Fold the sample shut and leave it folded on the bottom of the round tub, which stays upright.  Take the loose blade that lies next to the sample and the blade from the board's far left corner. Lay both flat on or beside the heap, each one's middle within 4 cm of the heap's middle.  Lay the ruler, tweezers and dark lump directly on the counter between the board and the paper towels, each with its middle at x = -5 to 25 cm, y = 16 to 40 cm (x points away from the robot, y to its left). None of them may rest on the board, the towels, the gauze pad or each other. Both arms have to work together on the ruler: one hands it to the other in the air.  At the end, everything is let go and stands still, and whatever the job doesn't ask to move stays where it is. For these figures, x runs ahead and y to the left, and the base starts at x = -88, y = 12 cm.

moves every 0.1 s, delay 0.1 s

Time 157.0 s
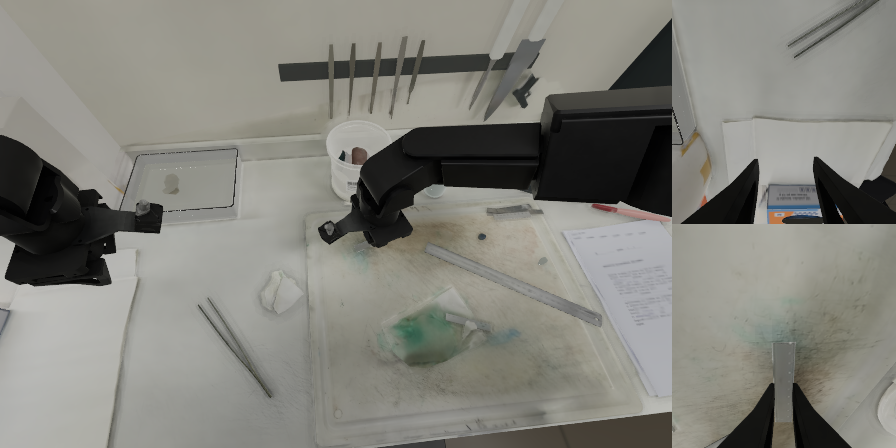C560 R517630315502600498460502592013e585548307 L422597288492600498523500403043e369513250

R568492515503508500500
R566491514503508500500
R566490514502508500500
R566490518502508500500
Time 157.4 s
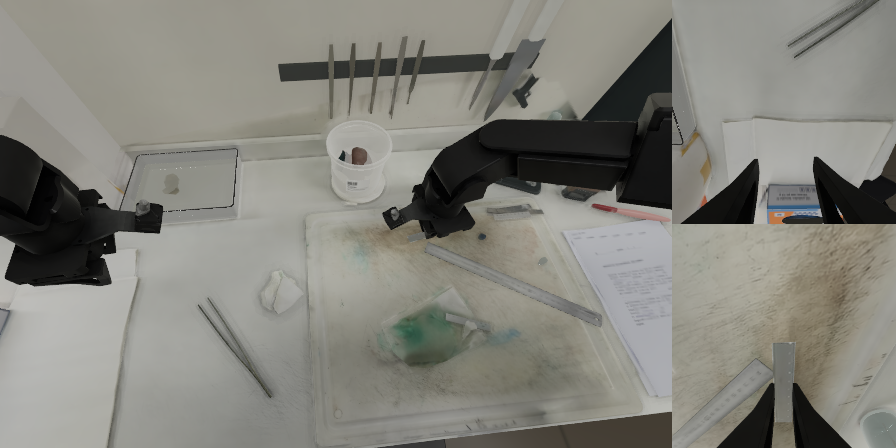C560 R543630320501600498470502595013e605543299 L422597288492600498523500403043e369513250

R568490523503509499500e533487474
R570490529503510498500e527489477
R567492529502511500500
R561498524501510499500
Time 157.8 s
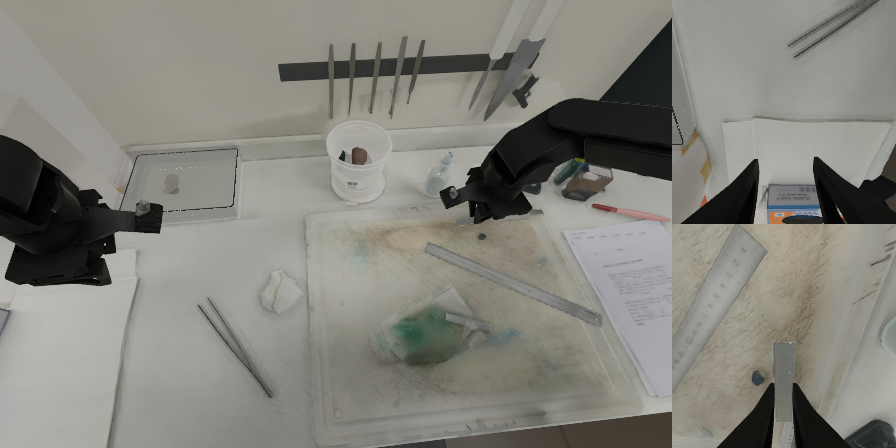C560 R570628328499600498479502598013e618538289 L422597288492600498523500403043e369513250

R557497524502509498500
R546500519502508498500
R538501516502507499500
R526501511502504499500
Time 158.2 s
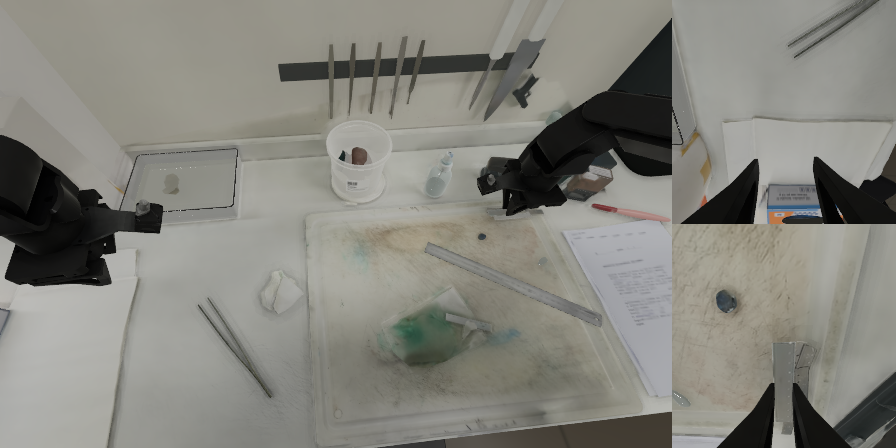C560 R588631334500600498489502599013e620537287 L422597288492600498523500403043e369513250

R519500507501504499500
R510497505
R507496504
R503496503
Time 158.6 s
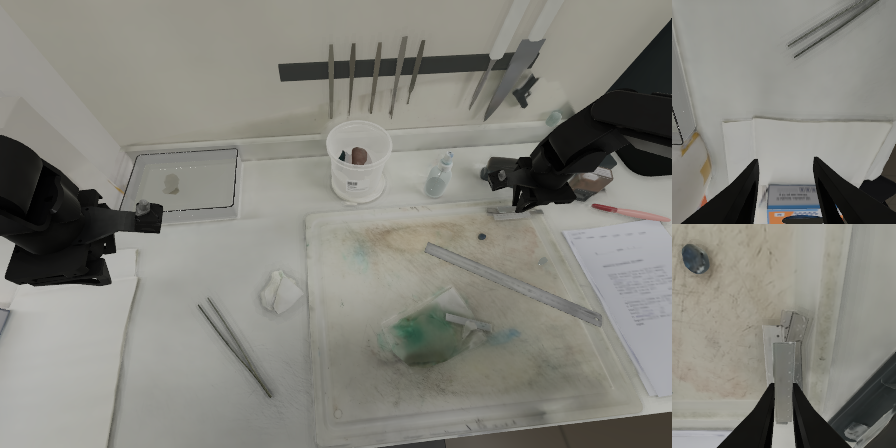C560 R593632336500600498492502600013e620537287 L422597288492600498523500403043e369513250

R503496503
R502496503
R502497502
R502498501
R502498501
R502498501
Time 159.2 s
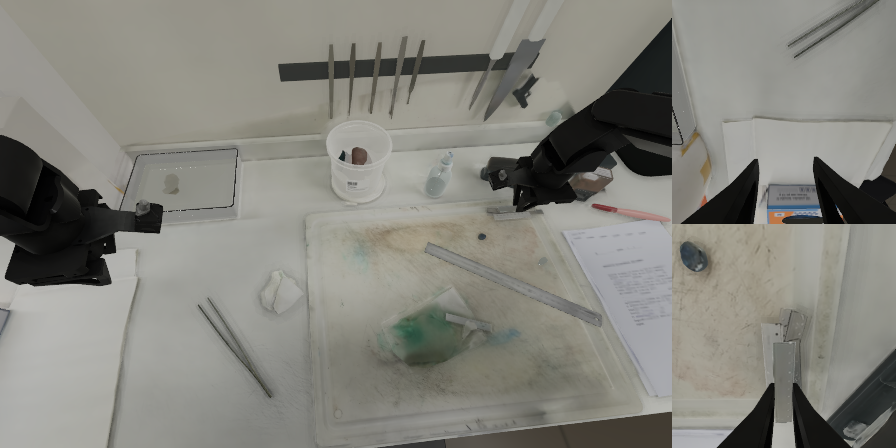C560 R593631336500600498492502600013e620537287 L422597288492600498523500403043e369513250

R501498501
hold
hold
hold
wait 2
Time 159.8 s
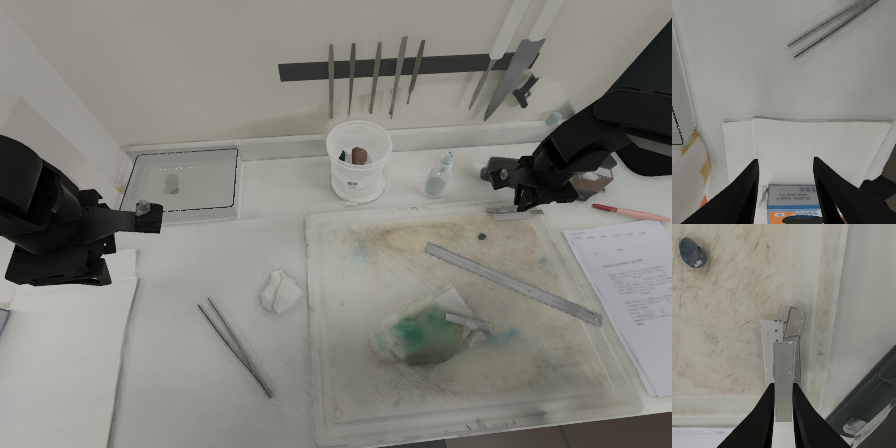C560 R594631336500600499493501600013e621536287 L422597288492600498523500403043e369513250

hold
R501503499501501500500
R502506498
R502509495500502500500
R501510495
R500510492
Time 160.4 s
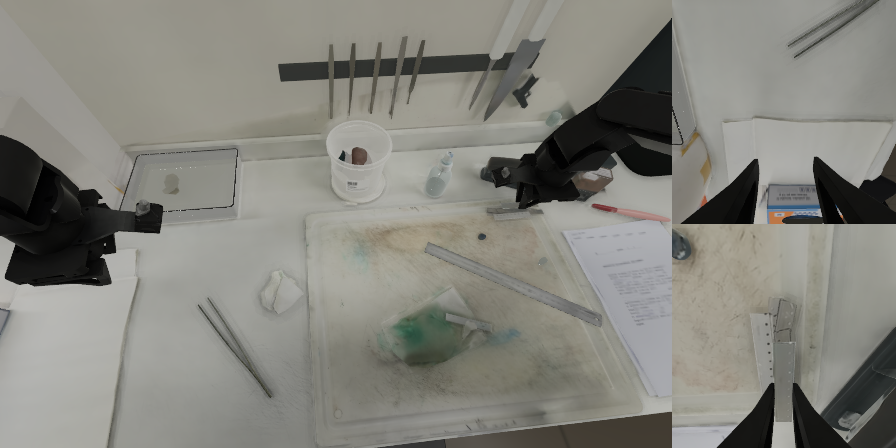C560 R595631338501600501494499600013e621536286 L422597288492600498523500403043e369513250

R499508493
R500506494499501500514
R500506495499501500514
R499506494498500500509
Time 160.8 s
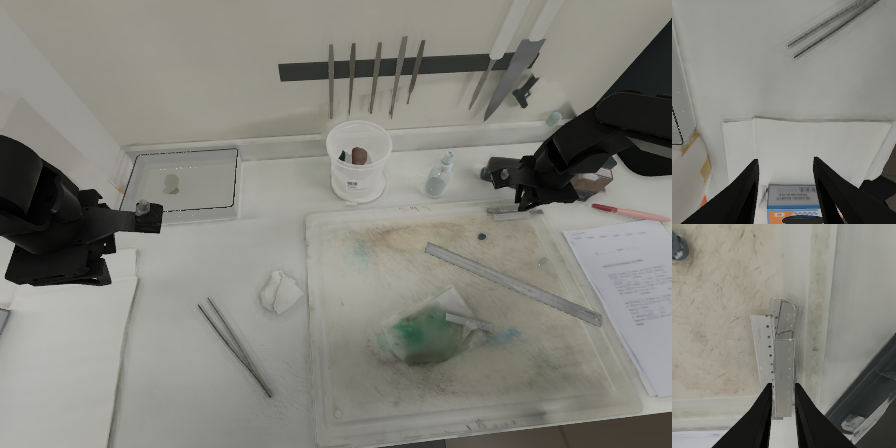C560 R595632337501600502495498600020e621537286 L422597288492600498523500403043e369513250

R498506494
R498505496
R498503498
R499502499
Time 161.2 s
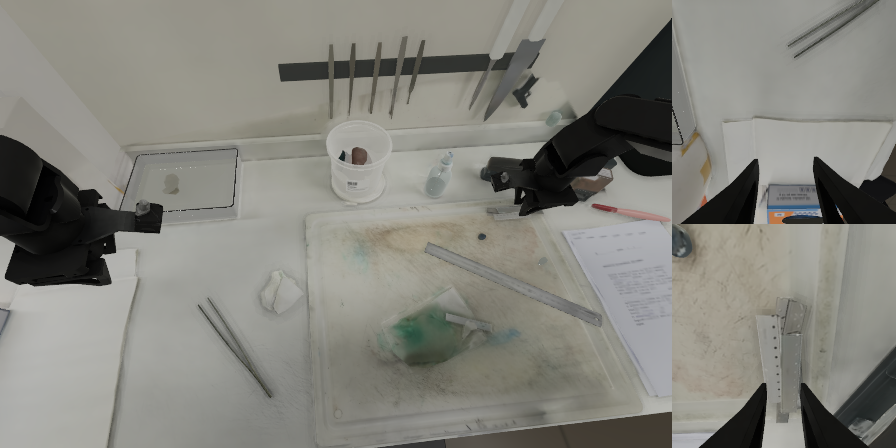C560 R595633336501600501495499600025e621537286 L422597288492600498523500403043e369513250

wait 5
R499494499500502501500
R499489499500504501500
R499487490501506501500
R501485481501508501500
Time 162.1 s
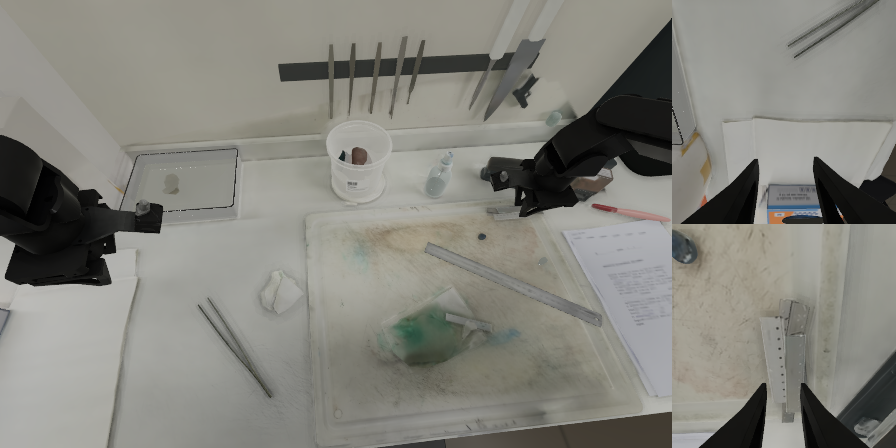C560 R595633335501600499498501600025e621537286 L422597288492600498523500403043e369513250

R501490461500509501525
R498496448500511501525
R495498435499512502514
R494497432500513502500
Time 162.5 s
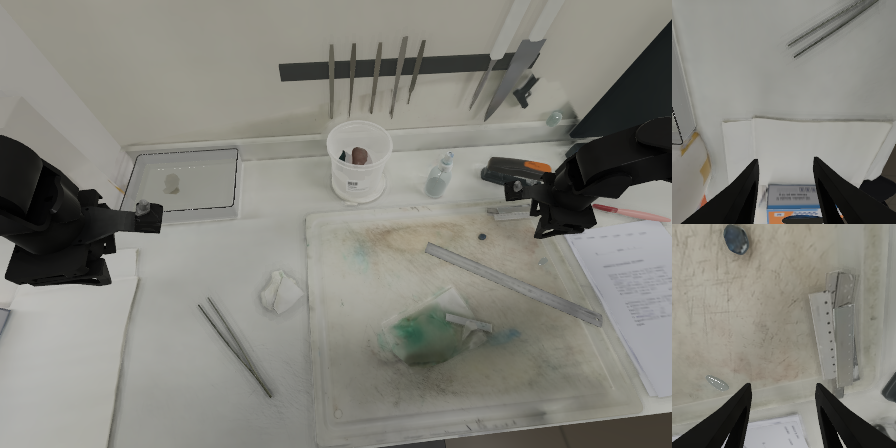C560 R598630321502600500519499598048e631535273 L422597288492600498523500403043e369513250

R493497437500511503500
R491498441499509503500
R492499456499508502500
R492500462498506502500e508497477
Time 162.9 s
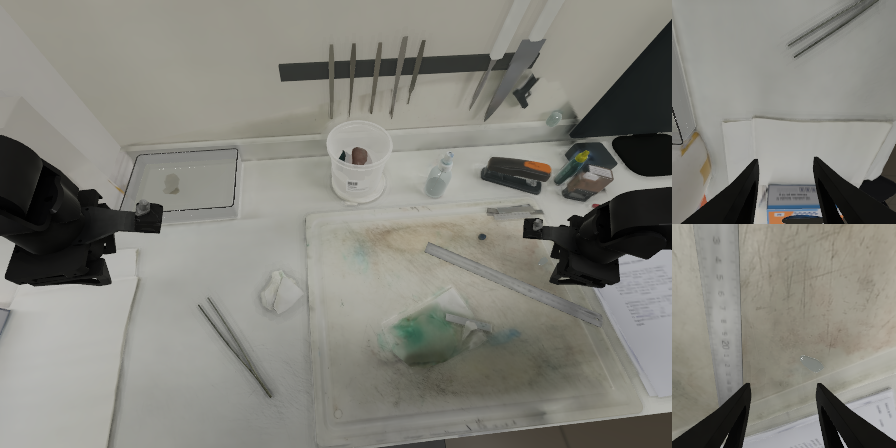C560 R599630302502600502536498593049e639532258 L422597288492600498523500403043e369513250

R495499475499504502500e505499483
R496498483500502502500
R498495496
R497495500
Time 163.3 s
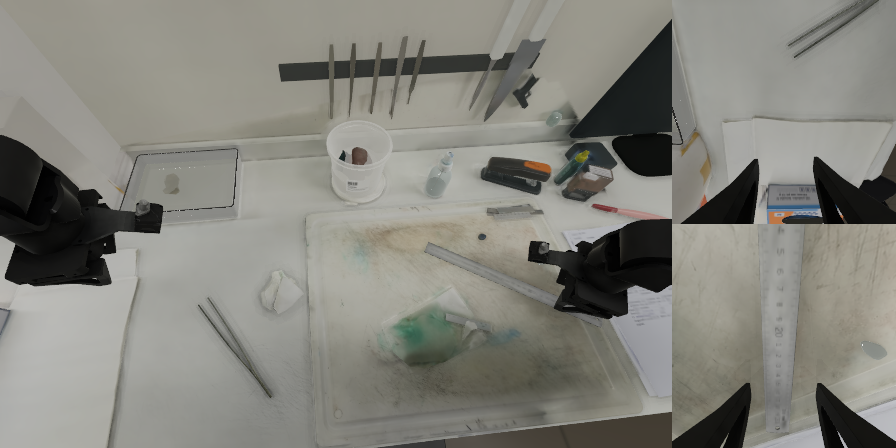C560 R598632290501600499543501590049e641532252 L422597288492600498523500403043e369513250

R498496499
R498497499
R499497499
hold
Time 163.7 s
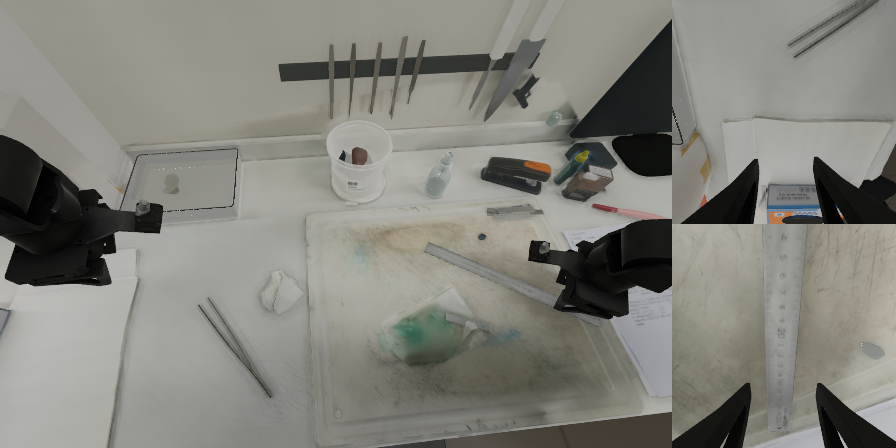C560 R597631290500600499543501590049e642531252 L422597288492600498523500403043e369513250

hold
hold
hold
R500505501500502500500
R500510502
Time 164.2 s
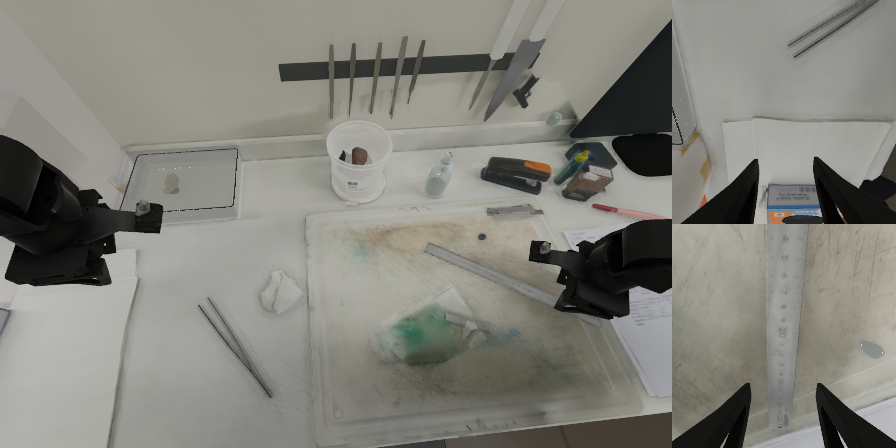C560 R597631290500600500543500590049e642531252 L422597288492600498523500403043e369513250

R500513501500502499500
R500512502
R498513501
R499513502
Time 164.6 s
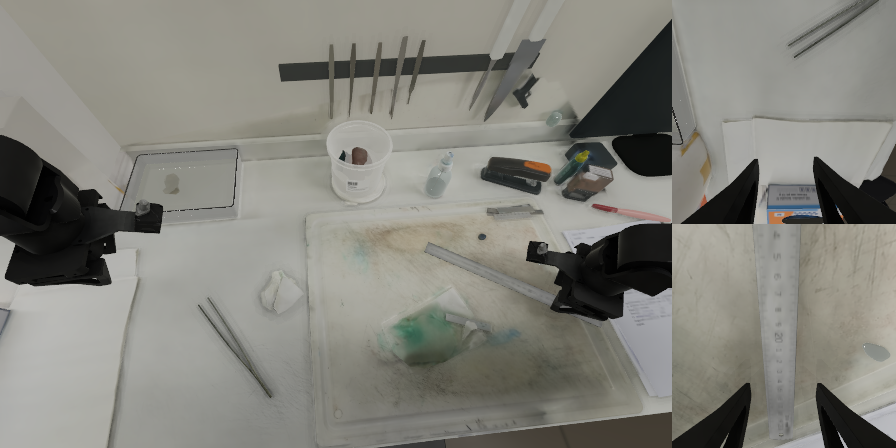C560 R597633290500600501546499589049e641533252 L422597288492600498523500403043e369513250

R500512501
R500511501
R500512501
R499511500
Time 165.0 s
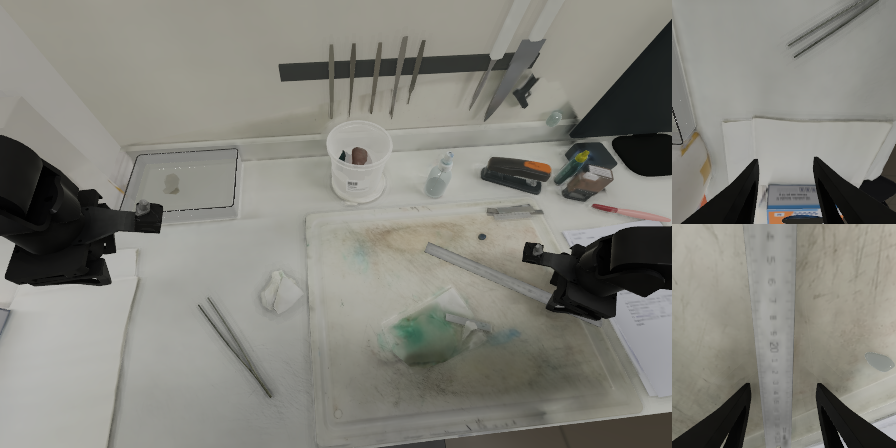C560 R597635291500600501546499589049e641534253 L422597288492600498523500403043e369513250

R499506500
R499504500
R499502500
R499501500
R499500500
R499500501499500500470
R499501501499500500470
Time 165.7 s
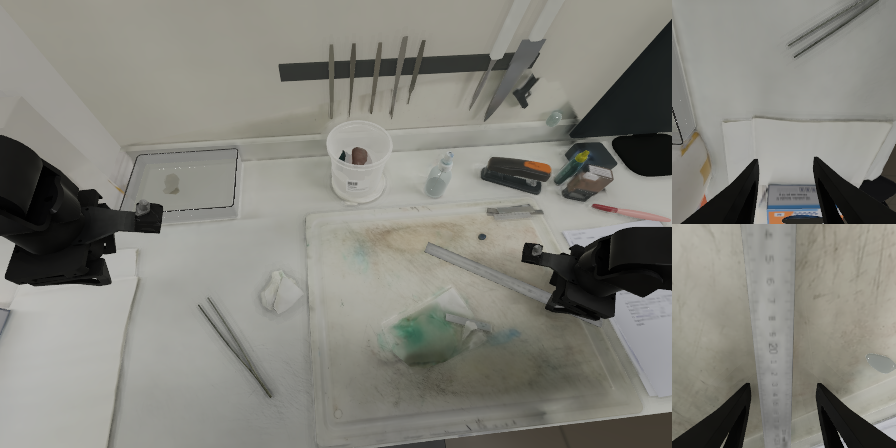C560 R597636291500600501546499589043e641534253 L422597288492600498523500403043e369513250

R499501502500500500483
R499501502500500500495
R499501502500500500495
R499501501500500500495
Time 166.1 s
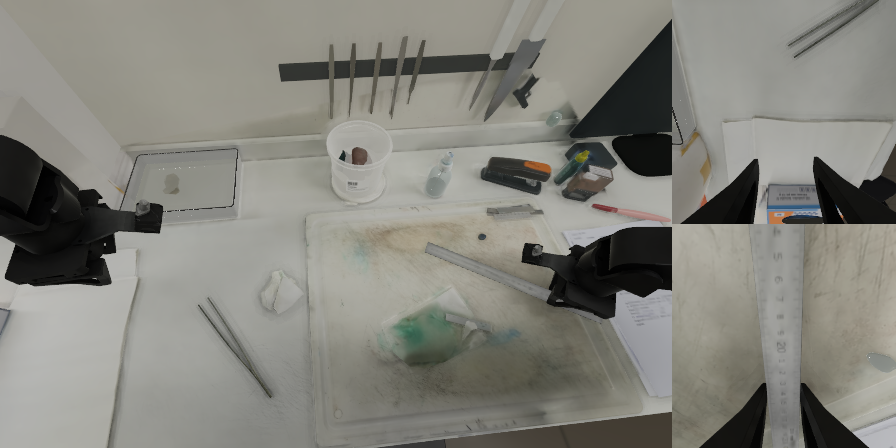C560 R597636291500600501546499589025e641534253 L422597288492600498523500403043e369513250

R499501500499500500505
hold
R499502501
R499502501
R500500500
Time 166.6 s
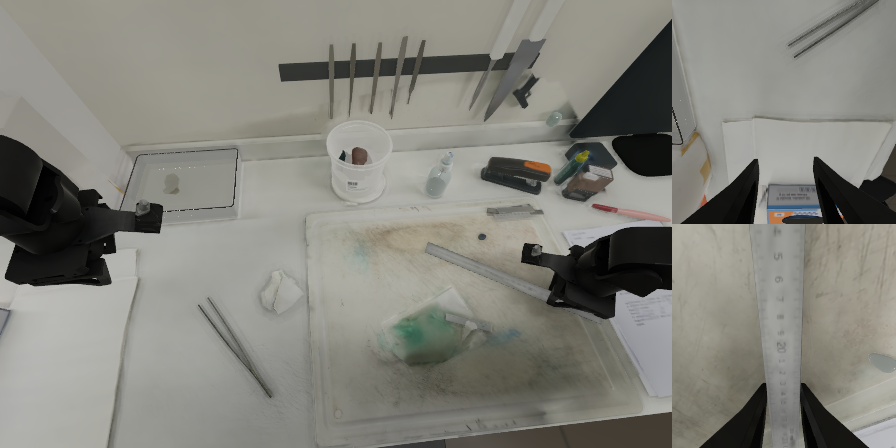C560 R597636290500600500546499589025e641535253 L422597288492600498523500403043e369513250

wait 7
R500493500500499500490 L505500499500501498500
R500487500500497500490 L510501499500501496500
R491473503501493500490 L522502497501502493500
R481461503502490500490 L534502494501503490500
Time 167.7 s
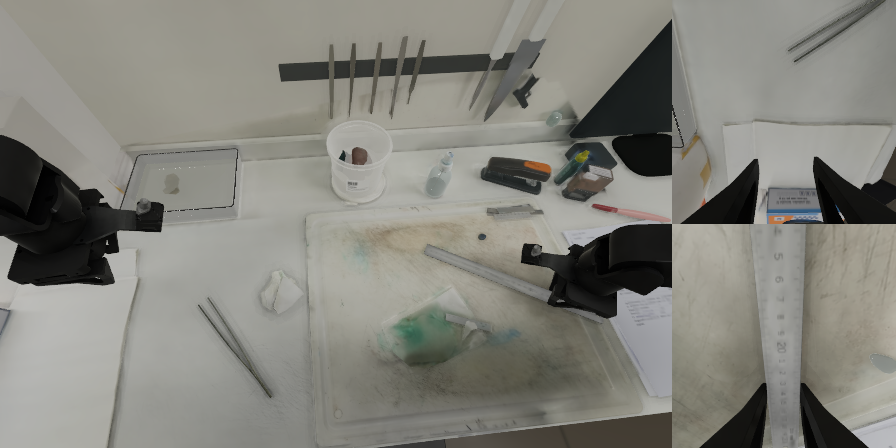C560 R597634290501600498543501590024e641534254 L424597289495600500524501403043e369513251

R459460503503487502490 L549504489501505486500
R443464503503486503490 L559507486500506483500
R427471504502484504490 L562508483500507482500
R418476505503482504490 L563507484501507481500
